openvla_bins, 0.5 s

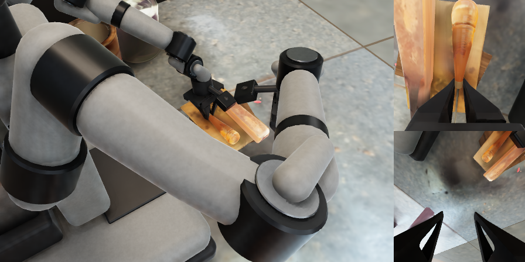R 189 -9 789, 7 63 78, 22 -77 60, 61. L 33 -48 1089, 17 73 66, -73 54 -41, 16. Camera 947, -1 -60 -80

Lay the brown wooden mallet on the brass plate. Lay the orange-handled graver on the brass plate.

128 128 128 128 128 128 174 128 128 128 128 128 128 0
